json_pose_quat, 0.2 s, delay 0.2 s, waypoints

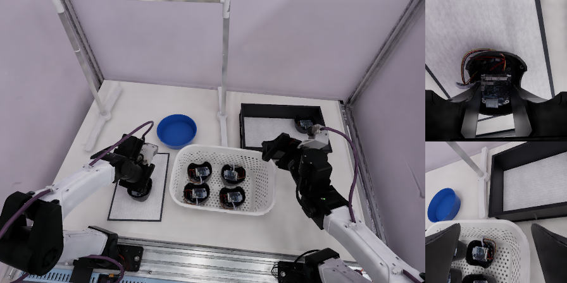R 327 -180 211, 95 20 -24, 9 -90 -42, 86. L 220 260 48, 32 -9 -94, -27 -96 0, 35. Camera -128 1 874, 56 3 -83, 9 -100 3
{"right": {"position": [0.327, -0.180, 0.211], "rotation": [0.201, -0.782, 0.094, -0.583], "gripper": 0.086}, "left": {"position": [0.220, 0.260, 0.048], "rotation": [0.021, 0.976, -0.135, 0.169], "gripper": 0.035}}

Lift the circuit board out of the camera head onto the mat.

{"left": {"position": [0.240, 0.272, 0.099], "rotation": [0.029, 0.954, -0.132, 0.267], "gripper": 0.023}}
